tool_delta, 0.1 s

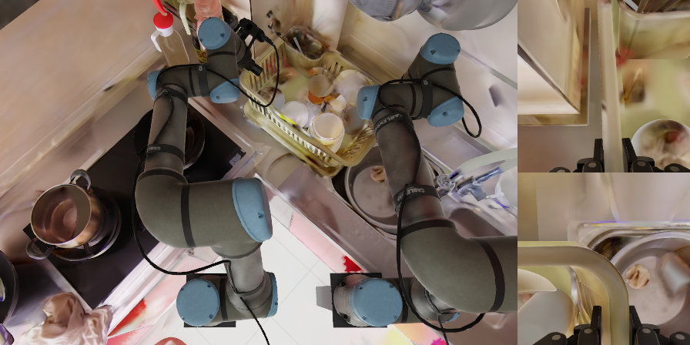R 369 1000 496, 0 100 -1, 74 -1 -67, 24. L -57 1002 673, 28 91 30, 74 0 -67, 18. Camera 1218, -4 95 30, 100 4 0

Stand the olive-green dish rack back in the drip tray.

R503499501500500500476 L503500500501501500482
